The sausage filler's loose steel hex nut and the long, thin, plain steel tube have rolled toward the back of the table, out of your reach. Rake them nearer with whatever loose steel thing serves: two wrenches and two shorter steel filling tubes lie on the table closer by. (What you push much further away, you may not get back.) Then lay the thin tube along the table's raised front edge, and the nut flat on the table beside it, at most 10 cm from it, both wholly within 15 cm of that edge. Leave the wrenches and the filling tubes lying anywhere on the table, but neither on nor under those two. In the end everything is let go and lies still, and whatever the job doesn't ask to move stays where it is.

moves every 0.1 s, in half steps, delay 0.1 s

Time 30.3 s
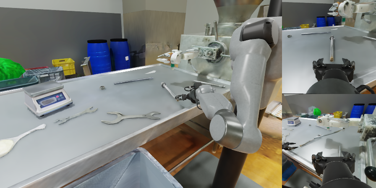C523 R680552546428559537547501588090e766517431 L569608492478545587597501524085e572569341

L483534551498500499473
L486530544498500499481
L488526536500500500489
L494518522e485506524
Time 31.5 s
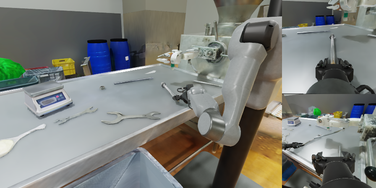C523 R680552546428559537547501588090e766517431 L564616507479545587597501523043e569575355

L500506509e484498510
L497508507
L496506503
L499504502
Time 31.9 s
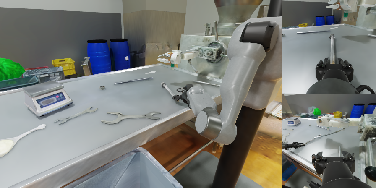C523 R680552546428559537547501588090e766517431 L564617508479545587597501523043e567575357

hold
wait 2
L502502501501502498485
L502500501501502498485
L496500498500500500462
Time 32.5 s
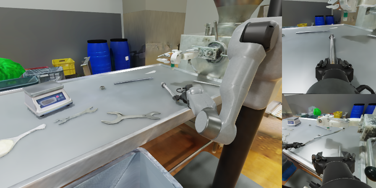C523 R680552546428559537547501588090e766517431 L565617509480545587597500522030e567575357

L496500498500500500470
L498500499500500500481
L498500499500500500481
L498500499500500500481
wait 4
L500472500
L500442500
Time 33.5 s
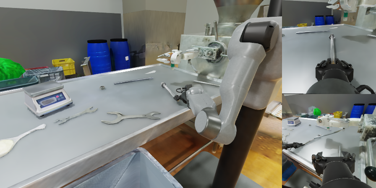C523 R680552546428559537547501588090e766517431 L564617508480546586597500523020e566575357

L481416518500498500490
L461402537500496500490
L444422549502494501490e459500556
L444452553503494499490e450494556
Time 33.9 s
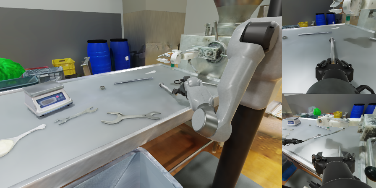C523 R680552546428559537547501588090e766517431 L559605511478549584597500525020e564575361

L442478548498496499490
L463484531
L463484531500496500490
L455484541498494499490e451482548
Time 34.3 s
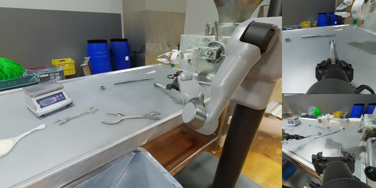C523 R680552546428559537547501588090e766517431 L549601519476550583596500527020e556574370

L440480547498494499490e439472555
L457484531
L463486531497496501490
L455488539496496498490e462476548
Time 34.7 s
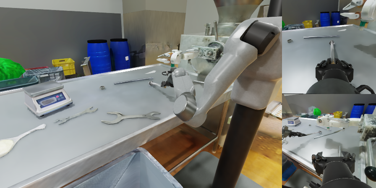C523 R680552546428559537547501588090e766517431 L540598525474552581595500531020e548571378

L441484545496494498490e451466554
L456488528
L461488531497496501490
L461490537496496498490e467470542
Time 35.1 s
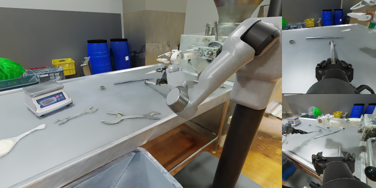C523 R680552546428559537547501588090e766517431 L530597533471555578594500534020e541565387

L456486537e458462542
L458488529498496504490
L478492519
L487492518500500500490e474470519
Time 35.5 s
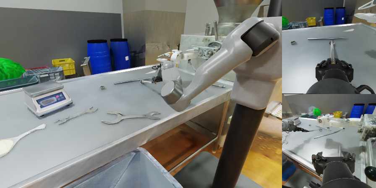C523 R680552546428559537547501588090e766517431 L522595537469557577593501537020e536561393

L487492518499500497490e467462520
L477492516
L482494514
L490494513499498502490e478470514
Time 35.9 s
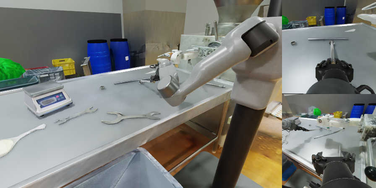C523 R680552546428559537547501588090e766517431 L518594540469558576593500537020e532555396

L494494513e474464514
L493494510
L490494507
L492494507e481470509
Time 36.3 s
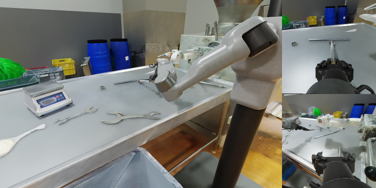C523 R680552546428559537547501588090e766517431 L517594542469558575592501538020e529551398

L493494510e477464511
L495496506
L498496504
L499496502e494490504
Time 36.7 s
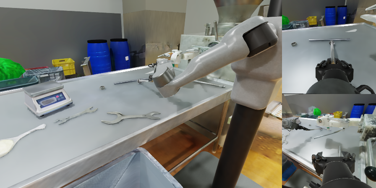C523 R680552546428559537547501588090e766517431 L516594543469558575592501538020e526547399

L501496503e494490504
L500496504
L501496503
L501496503
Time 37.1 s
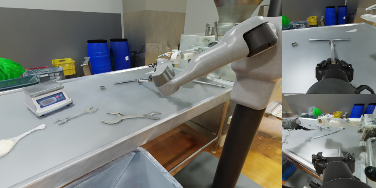C523 R680552546428559537547501588090e766517431 L516594543468558575592501538020e525546399

L501496503
L501498503
hold
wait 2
L502528496504500500490
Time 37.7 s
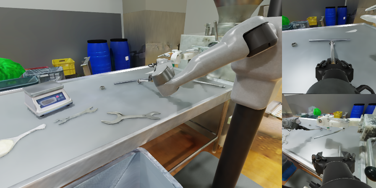C523 R680552546428559537547501588090e766517431 L516593543468558575592501538020e526547399

L503556493510500502490
L504584482507498503490
L504594478505498504490
L504574482503500504490
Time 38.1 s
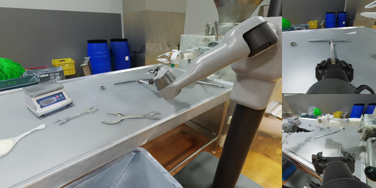C523 R680552546428559537547501588090e766517431 L516604543466549580592500539020e528550397

L508570484504500502490
L506570487507500503490
L506562487
L505538489498500499515
